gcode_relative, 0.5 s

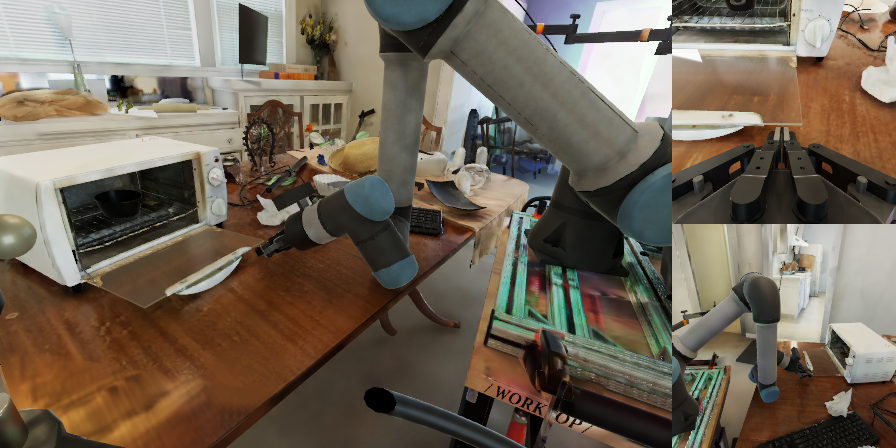R 590 113 28, 80 -18 -58, -22 -98 0, 1. Camera 287 674 374, 23 -88 -41, -96 -28 4

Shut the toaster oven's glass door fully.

G91 G1 X6.0 Y-1.3 Z29.2 A-1.0 B-5.4 C0.1 S0.0
